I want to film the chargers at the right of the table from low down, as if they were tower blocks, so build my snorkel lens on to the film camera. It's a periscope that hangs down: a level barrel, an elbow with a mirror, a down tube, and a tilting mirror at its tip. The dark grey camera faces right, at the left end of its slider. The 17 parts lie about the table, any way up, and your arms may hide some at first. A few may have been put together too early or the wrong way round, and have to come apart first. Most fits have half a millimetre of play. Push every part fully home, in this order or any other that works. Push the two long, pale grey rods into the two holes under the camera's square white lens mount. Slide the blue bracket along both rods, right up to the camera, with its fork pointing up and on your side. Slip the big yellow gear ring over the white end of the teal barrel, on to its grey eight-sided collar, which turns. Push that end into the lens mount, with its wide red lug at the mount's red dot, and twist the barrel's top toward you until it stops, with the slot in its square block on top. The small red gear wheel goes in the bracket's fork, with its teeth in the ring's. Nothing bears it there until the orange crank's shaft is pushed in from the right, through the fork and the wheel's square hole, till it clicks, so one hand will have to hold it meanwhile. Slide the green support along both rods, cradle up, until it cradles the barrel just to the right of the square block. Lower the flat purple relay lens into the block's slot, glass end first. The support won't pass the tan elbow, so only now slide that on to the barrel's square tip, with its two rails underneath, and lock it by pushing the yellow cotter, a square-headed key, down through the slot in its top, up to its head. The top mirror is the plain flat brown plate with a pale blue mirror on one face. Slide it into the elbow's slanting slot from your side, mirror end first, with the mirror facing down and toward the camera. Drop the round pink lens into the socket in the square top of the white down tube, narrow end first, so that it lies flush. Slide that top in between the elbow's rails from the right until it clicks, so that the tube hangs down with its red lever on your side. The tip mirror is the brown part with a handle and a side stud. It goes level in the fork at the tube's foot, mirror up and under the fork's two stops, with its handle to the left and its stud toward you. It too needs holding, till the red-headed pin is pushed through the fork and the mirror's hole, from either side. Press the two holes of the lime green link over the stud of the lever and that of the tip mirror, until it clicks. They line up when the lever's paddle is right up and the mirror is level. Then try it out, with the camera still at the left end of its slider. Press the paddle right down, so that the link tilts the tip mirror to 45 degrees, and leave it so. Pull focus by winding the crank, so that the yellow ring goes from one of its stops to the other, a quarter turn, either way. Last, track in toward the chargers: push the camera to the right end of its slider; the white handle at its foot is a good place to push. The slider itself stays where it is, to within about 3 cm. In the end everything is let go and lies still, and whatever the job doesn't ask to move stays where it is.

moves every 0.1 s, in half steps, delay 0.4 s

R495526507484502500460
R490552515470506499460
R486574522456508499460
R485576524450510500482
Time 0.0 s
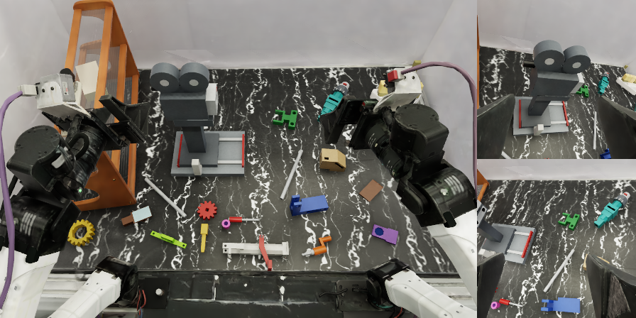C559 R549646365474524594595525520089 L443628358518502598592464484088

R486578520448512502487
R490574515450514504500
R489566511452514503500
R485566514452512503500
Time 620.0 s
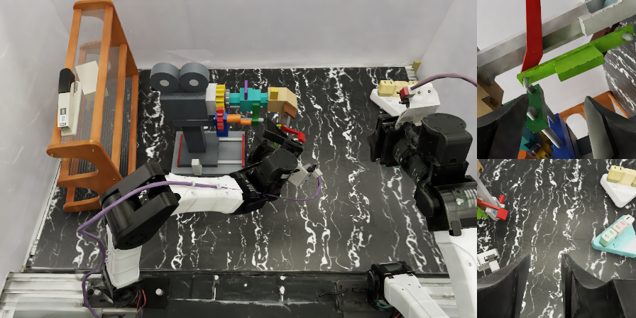C559 R568657360488540591599500513034 L511689388518525595462591483059

L496498500
L492498501
L490498499
L488498499
L486498498
L480498498500498502500
L475498497500494502500
L470498497500492502500
L464498498500488502500
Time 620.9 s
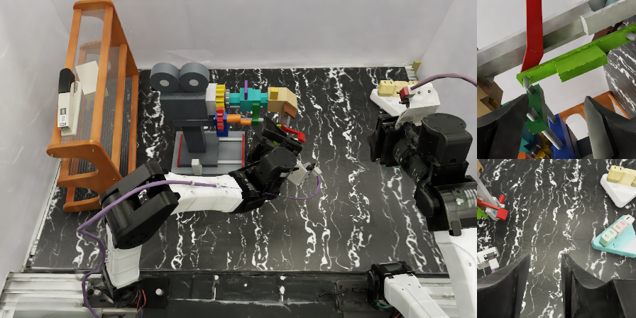C559 R568657360488540591599500513034 L510689388518525595462591483059

L458498501500486502500
L456498501500486502500
L458498501500486502500
L458498501500486502500
L458498501500486502500
L458498501500486502500
L458498501500486502500
L458498501500486502500
L462500500500486502500
L462500502502486504500
L462500502502484504500
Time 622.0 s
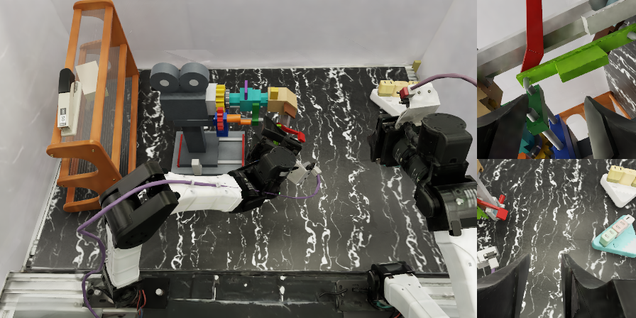C559 R568657360488540591599500513034 L510689389518525595462591483059

L462500502502484504500
L462500502502484502500
L462500502502484502500
L488500497500492502500
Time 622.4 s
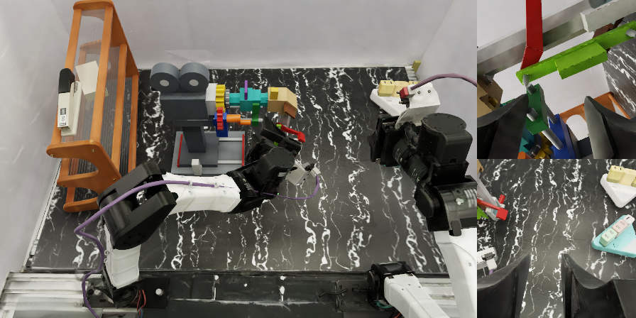C559 R568657360488540591599500513034 L510689388519525595462591483059

L507500493500498500500
L511500493
L514500484
L515500476
L514496466
L512492462
L512490460
L514486462
L514484462
L516486464
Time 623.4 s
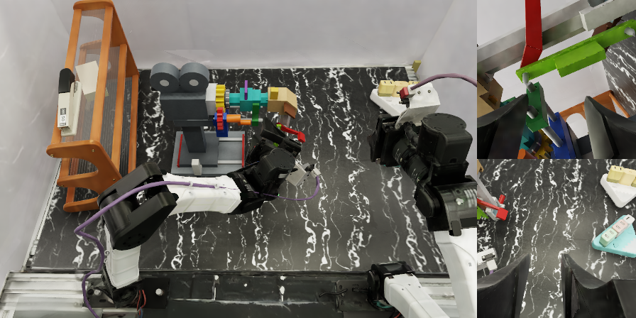C559 R568657360488540591599500513034 L510689387518525595462591483059

L522490463498508498500
L526496461496510500500
L528502467496512500500
L527504471496512500500
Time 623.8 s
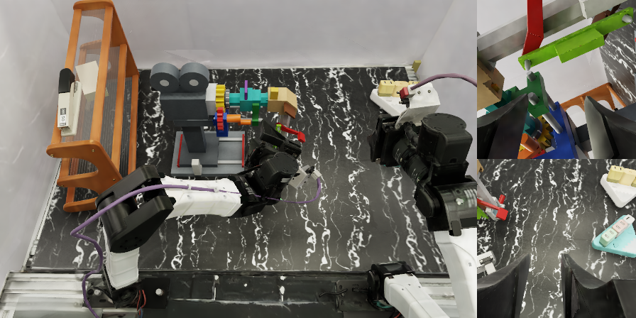C559 R568657360488540591599500513034 L509687385514525596462591482059

L528508477496512500500
L528508477496512500500
L528508477496512500500
L528508477496512500500
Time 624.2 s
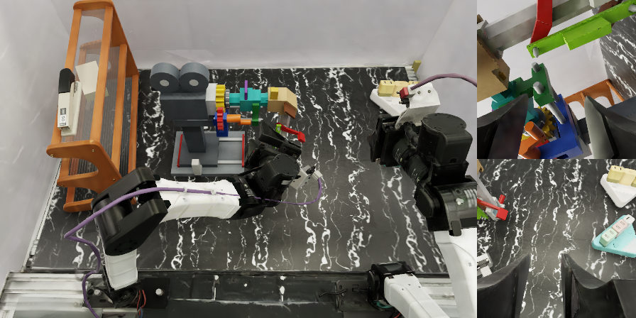C559 R568657360488540591599500513034 L508685382513524596463591482059

L526506481496512500500
L519506488498510500500
L510504497498506500500
L504502500
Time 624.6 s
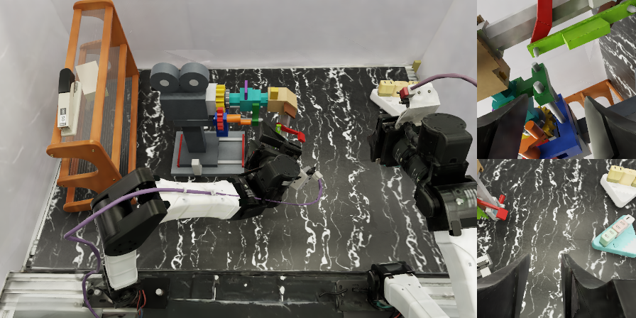C559 R568657360488540591599500513034 L508685381513524596463591482059

L504500502
hold
hold
hold
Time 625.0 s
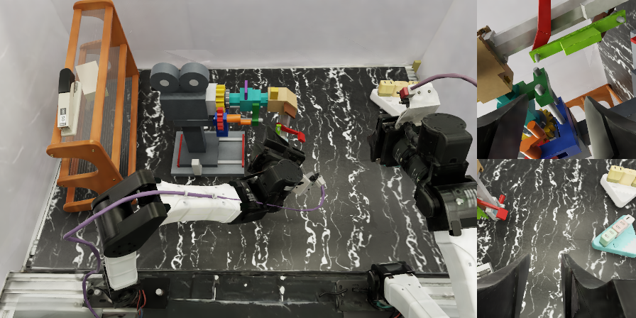C559 R568657360488540591599500513034 L511686379517525595462591483059

hold
L485472496497496488500
L471448489491494477500
L471448489491494477500
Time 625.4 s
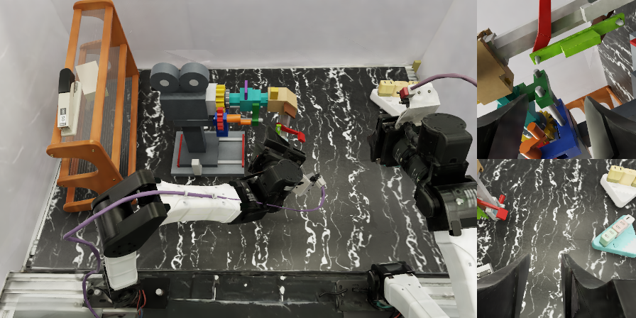C559 R568657360488540591599500513034 L511686379518526595462591483059

L464434488490492469500
L461438490486490467500
L456438487482490462500
L452424483481488456500
L463442490486490463500
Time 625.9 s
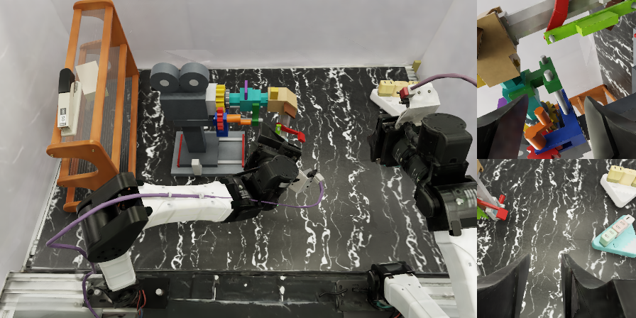C559 R568657360488540591599500513034 L508681378519527595468593480059

L461448490486488463500
L459460491482488464500
L452458487479488460500
L446444484480486452500
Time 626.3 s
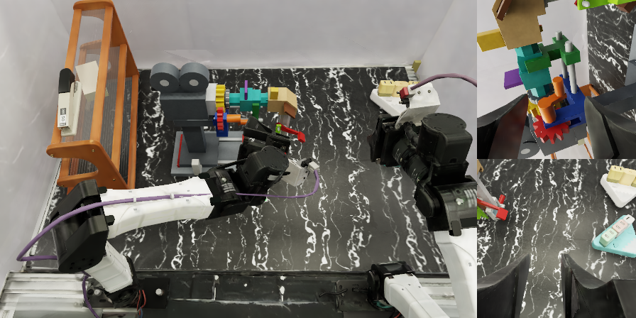C559 R568657360488540591599500513034 L502669374521529593487596473059

R472512501 L446442482480486450500
R444524504502502502500 L450452484480486452500
R440528505 L462472488482490462500
R443528508504510504510 L469484489482490468500
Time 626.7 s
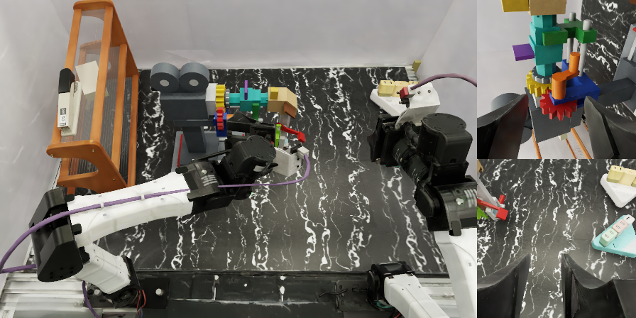C559 R568657360488540591599500513034 L496663372522532592502594467059

R451520516509520505510 L471486489482490468500
R446520518511520505508 L471480491484490468500
R438524517511518505500 L467474492486490465500
R442524521511522505500 L465472490488490463500
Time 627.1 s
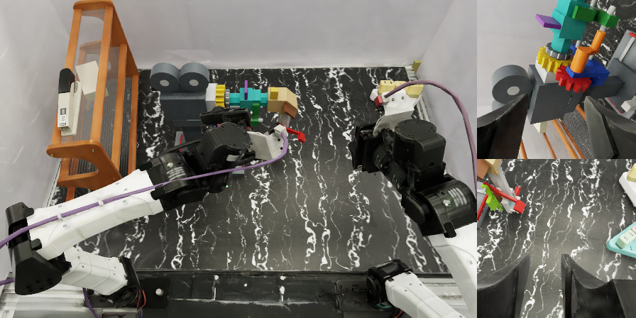C559 R558662359483542589598499519035 L487654368525533591528587460059

R440524521511522507500 L467474490488490463500
R436524519511522507500 L469478489486490463500
R436520517513520509500 L471482489486490463500
R436520517513520509500 L473484491486492463500
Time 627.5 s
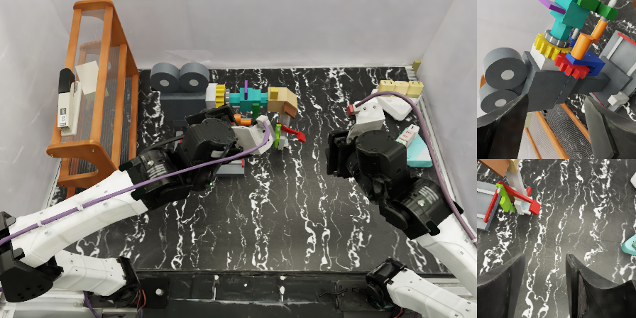C559 R547668359484541590598498518044 L482652366527536589542579455059

R433524516511518509500 L473486489486492463500
R431526516511518509500 L471488489486492463500
R429524514511516509500 L473494489484492466500
R427522512511516509500 L473500489484492466500
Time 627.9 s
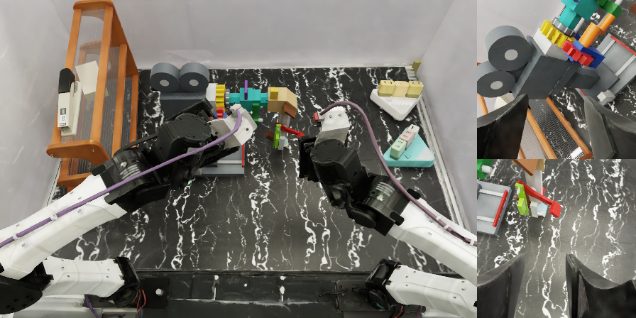C559 R535674361488540591599497515044 L476649363529536588556568453059

R427518512513516511500 L475506489482492466500
R425510513513514511500 L477512491482492468500
R421502515513514513500 L477520491482494468500
R417500515514514515500 L479530490481494470500
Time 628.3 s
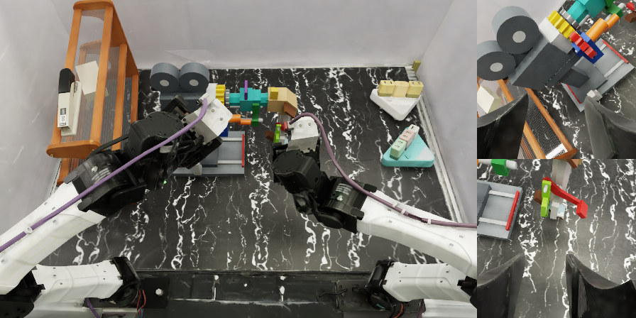C559 R523681362491538592599496512044 L470647360532535588569555453059

R417500515514514515500 L479534490481494470500
R419506513513514513500 L481534490481496470500
R419510511513512511500 L481536490480496468500
R421508511513512511500 L483536492480496468500
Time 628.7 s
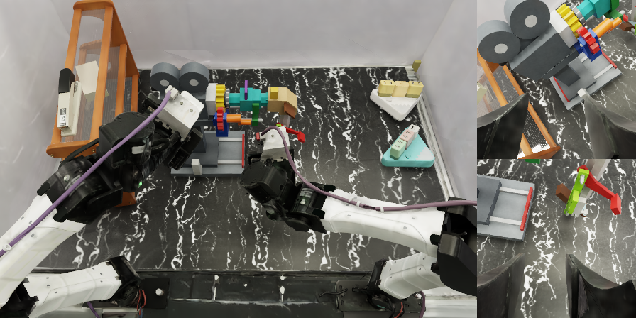C559 R510689363493537593599495509044 L464645358534533588580539454059

R419510509511512509500 L485538492480498468500
R419510509511512509500 L485542492480498468500
R421510509511512509500 L485544492482498468500
R424516507511512505500 L500508498491500471500
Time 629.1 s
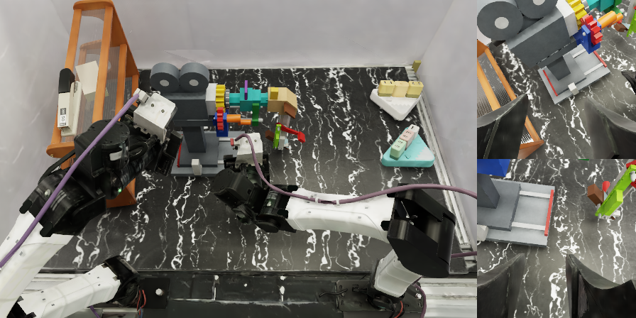C559 R497694364495534594600497507044 L457648355536533587587523456059

R426516506511512505500 L515474506501504476500
R430514506510512503500 L524448513510504479500
R454508503508510501500 L520444518512502483500
R468506502508510499500 L514432521516500484500
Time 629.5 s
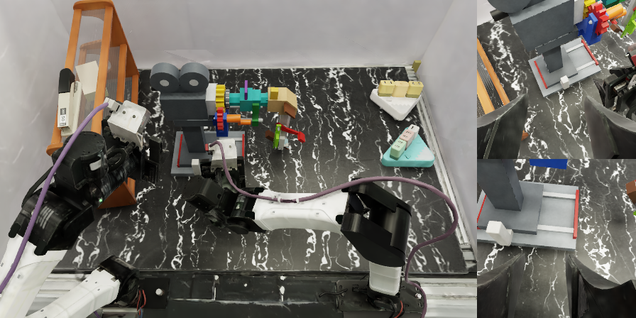C559 R483699365496532595600499505044 L451653352536532587591507460059

R476504501508510497500 L512430521516498484500
R474502501508510497500 L512432521517498486500
R478506498506508495500 L512440521515498486500
R486506498506506495500 L510446521513498488500
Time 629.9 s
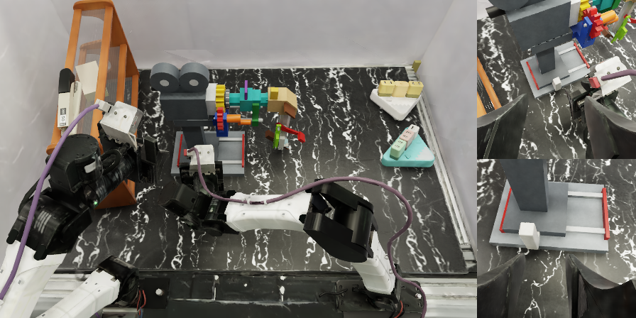C559 R471704366497530595600501503044 L452651351539529587591499459059

R492502497506506495500 L510452521511498491500
R492500499506506495500 L510452519511498491500
R488498499506508495500 L510454521511498493500
R488498497506506495500 L510456521511498493500
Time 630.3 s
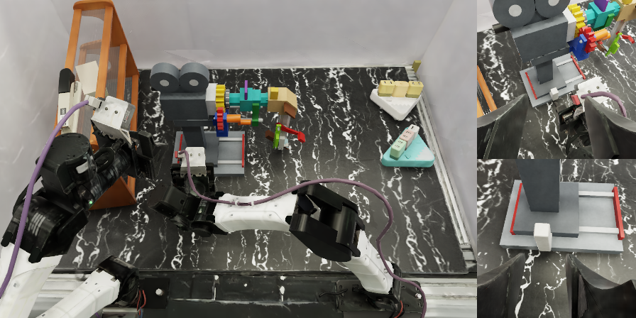C559 R466705367498529596600503502044 L452646352540523589591497459059

R494500497506506495500 L510458521509498493500
R501500494503506494500 L508462521509498493500
R506496495504506496500 L508466519508498495500
R506494495506506495500 L506470519508498495500
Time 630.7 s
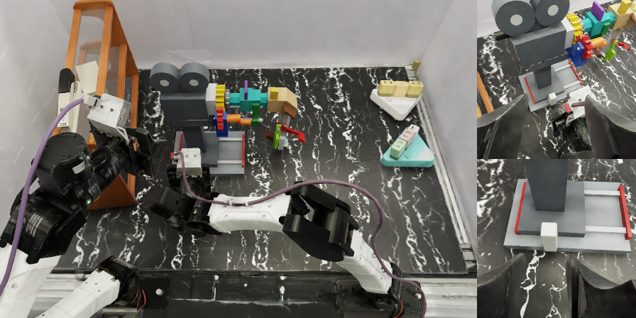C559 R463707367498528596600503501044 L453642352541519589591495459059

R508494495506506495500 L506472519506498497500
R508494495506506495500 L506472519506498497500
R506494497504504496500 L506476517506498497500
R504496500 L503484512
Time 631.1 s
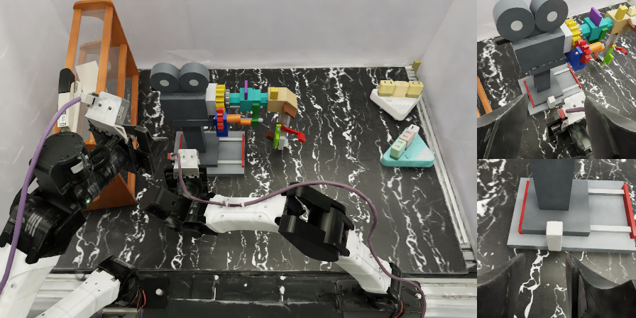C559 R462708367499528596600502501044 L453641352541518589591495459059

R504498502 L500492504
L498494498
L500498498
hold
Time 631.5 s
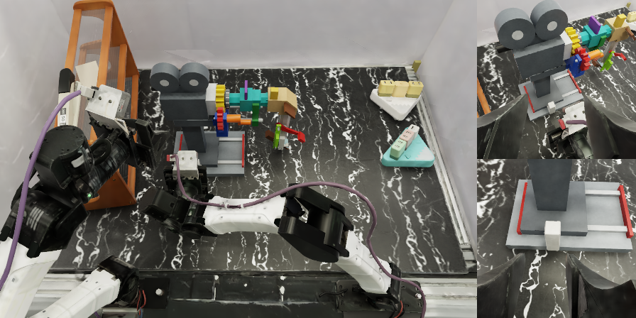C559 R463707367500527596600501499044 L454638354541516590591495459059

hold
hold
hold
R502508516
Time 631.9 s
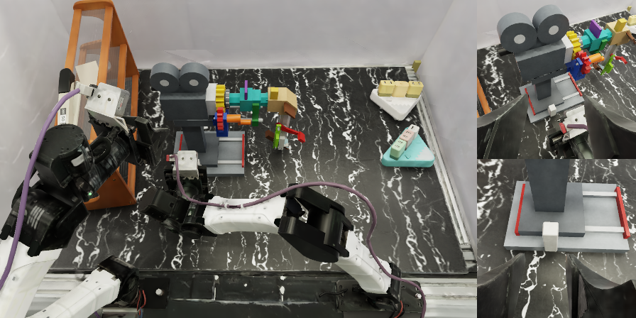C559 R463706367501526597600500498044 L454637355541514590591495460059

R503514530500502500500
R503520542
R503524546
R503516540
R498510534
R493508527
R491512525498494500500
R493514527496494500500
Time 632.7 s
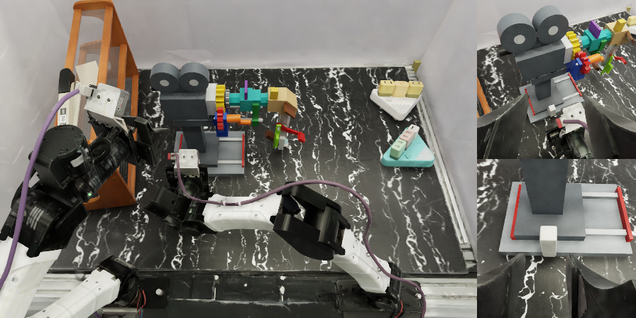C559 R464709371504525597600500496044 L454637354541514590591495460059

R493514527496494500500
R493510527496494502500
R493508527498494502500
R490506521498494502500
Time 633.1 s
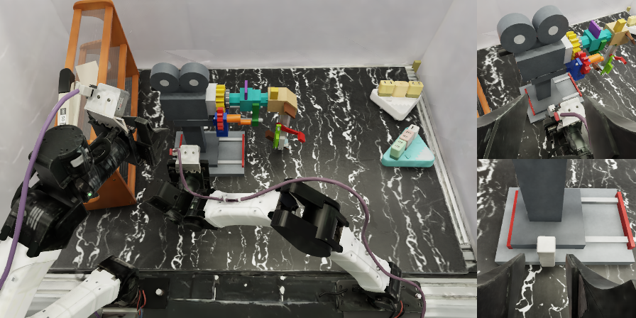C559 R464710374504524597600500496044 L454637354541514590591495460059

R492504517498494502500
R491502511496494502500
R491500509496494502500
R493500509496494502500
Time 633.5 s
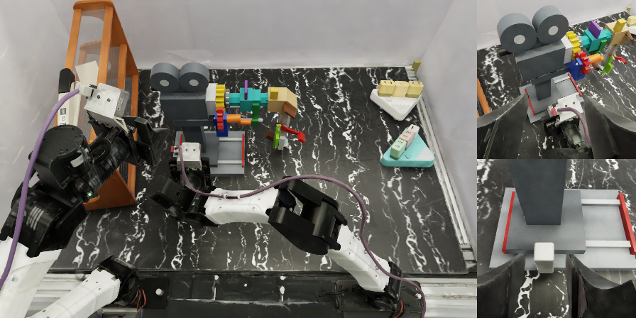C559 R464712377505525597600499496044 L454637354541514590591495460059

R493500509498494502500
R493498509
R495498507
hold
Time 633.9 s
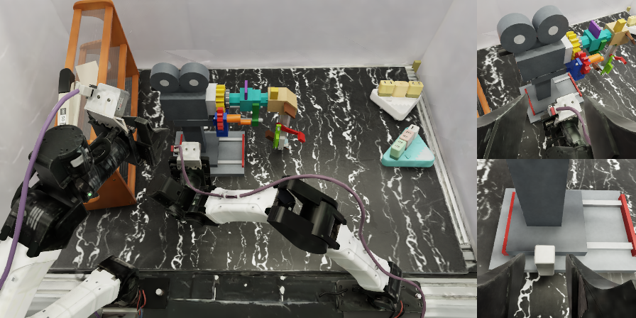C559 R464713377504525597600499496044 L454637354541514590591495460059

hold
hold
hold
R504502498
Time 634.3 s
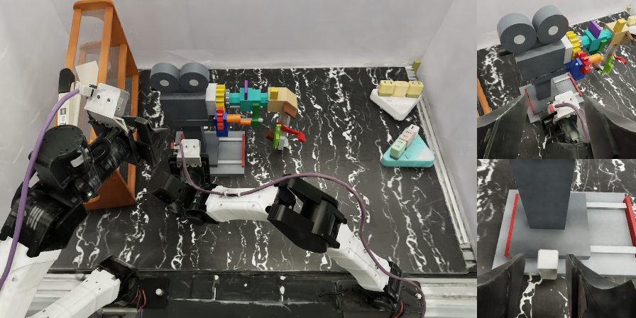C559 R463712378502526597600500498044 L454637354541514590591495460059

R504502498
R504502498
R504502498
R504502498
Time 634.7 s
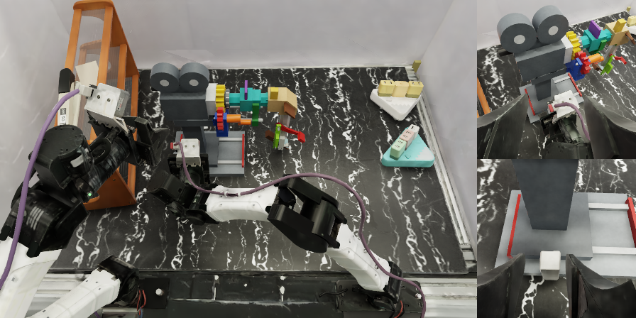C559 R463712379501526597600501499044 L454637354541514590591495460059

R504502498
hold
hold
hold
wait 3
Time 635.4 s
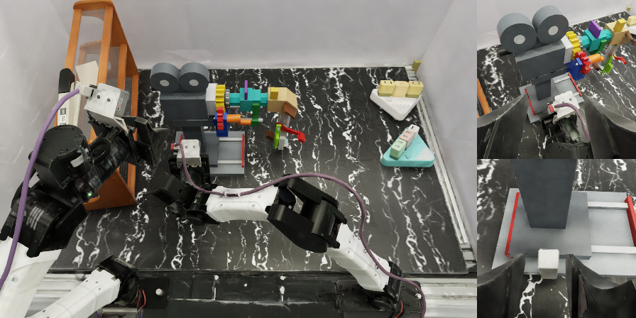C559 R463713378501526597600500499044 L454637354541514590591495460059

R500498500500502502460
R500498500500502502460
R500498500500502500470
R498498500500500502481
R498496500500500500481
R500496500500500500481
hold
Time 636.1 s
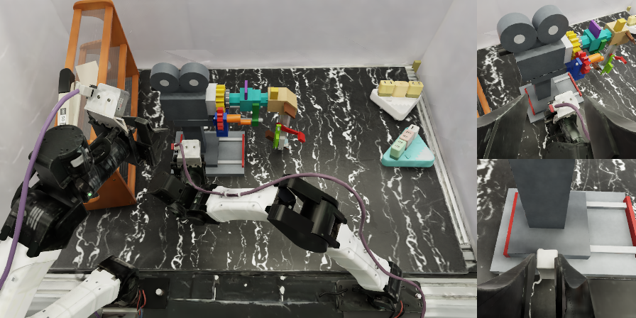C559 R464713378502526597600500498020 L454637354541514590591495460059

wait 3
R529502507501508492490
R558504514502514482490
R585508519505522471490
R613512523506528463490
R621512521506528463490
R625512520504528463490
R625512520504528465490
R623512520504528465490
R625512518504526465490
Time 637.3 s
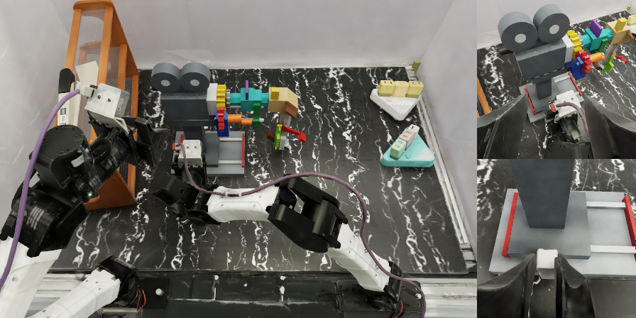C559 R465713378502525597600500498020 L454637354541514590591495460059

R625512518504526465490
R625512518502526466490
R623512518502526466490
R623514516502526466490
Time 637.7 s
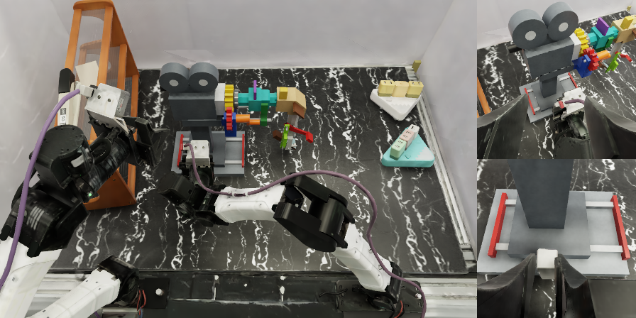C559 R469713378503525597600500497020 L454637354541514590591495460059

R625514516502526466490
R625514516502526466490
R620514515502526466490
R616514515502526466490
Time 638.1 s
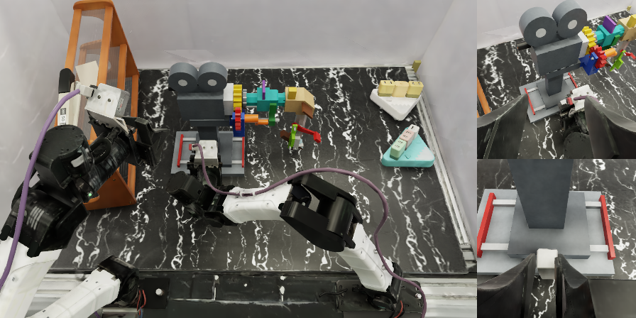C559 R474713378503525597600500497020 L454637354541514590591495460059

R612514515502526466490
R612514515502526466490
R612514513502526466490
R610514514502526466490
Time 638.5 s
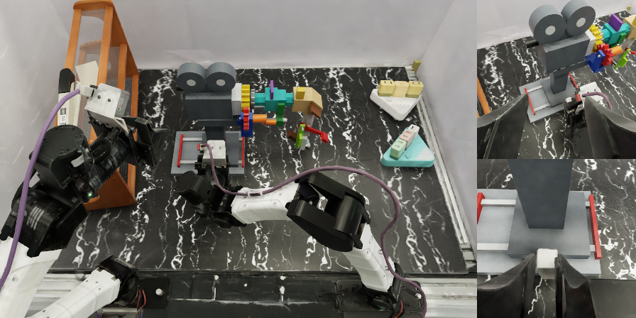C559 R479713378503525597600500497020 L454637354541514590591495460059

R606514514502528466490
R606514514502528464490
R606514514500528464490
R606514514500528464490
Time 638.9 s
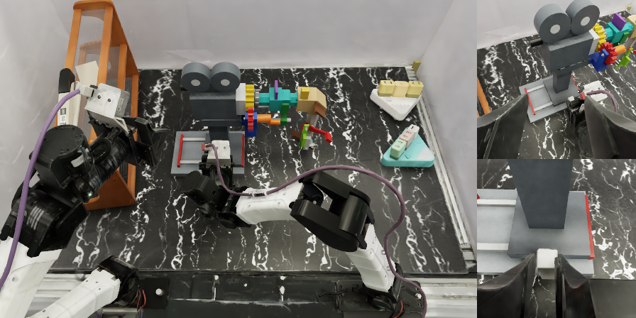C559 R481713378503525597600500497020 L454637354541514590591495460059

R606514514500530464490
R606514514500530464490
R606514514500530464490
R606514514500528464490
R578508509501522474522
R549504507500514484522
R520498502501506494520
R477490497501494508500
R477490497501494510500
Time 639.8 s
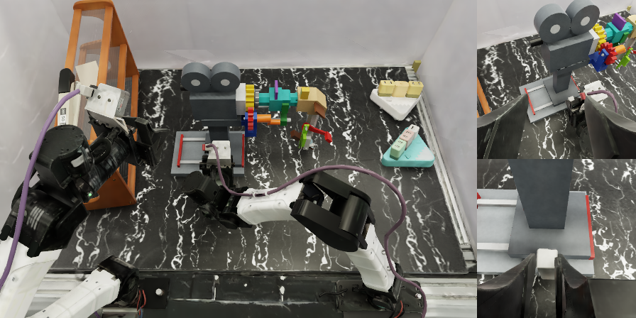C559 R481713378502525597600500498020 L454637354541514590591495460059

R480490498501494508500
R481484488501494508500
R479478472501494508500
R480466446501494508500
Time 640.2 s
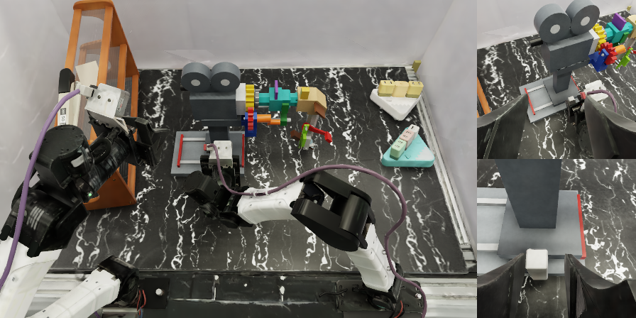C559 R484714378505525597600497495041 L454637354541514590591495460059

R483454423501496508500
R491452437501498508500
R528444463503502508500
R563446489501504506500
R588446498
R595442499498502502500
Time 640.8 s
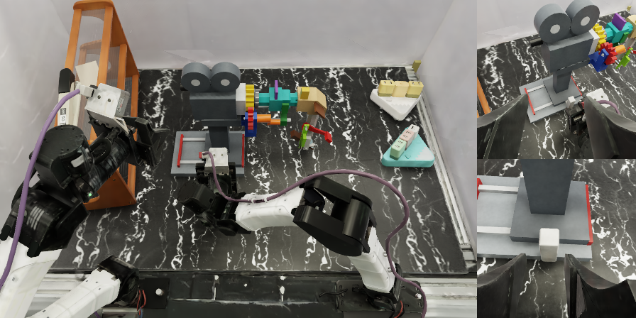C559 R480712371501526596600498499041 L454637354541514590591495460059

R589444500
R584452495496494500500
R558472495496494496500
R558476493493492495500
